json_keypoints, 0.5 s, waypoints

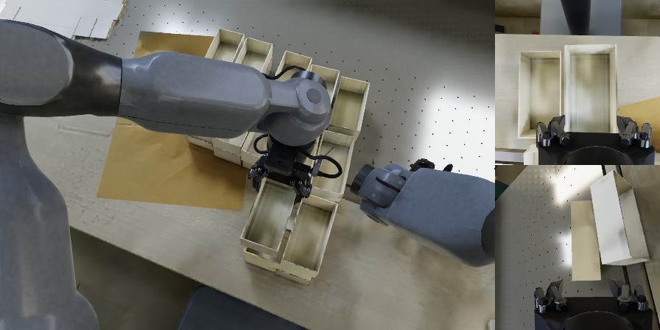R 603 -223 107, 58 -35 -74, -76 10 -64, 71. L 412 65 190, -12 -1 -99, -4 100 0, 77. Camera 115 7 967, 39 16 -90, 38 -92 0
{"right": {"points": [533.8, -181.2, 195.4, 637.7, -227.5, 136.2, 568.9, -218.7, 77.9]}, "left": {"points": [426.2, 66.1, 309.4, 409.5, 113.4, 190.1, 413.7, 16.7, 190.5]}}

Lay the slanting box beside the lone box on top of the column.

{"right": {"points": [563.3, -201.0, 153.7, 664.9, -248.1, 93.0, 600.1, -239.7, 38.1]}, "left": {"points": [425.4, 66.5, 271.4, 408.3, 112.3, 152.4, 412.5, 19.4, 152.4]}}
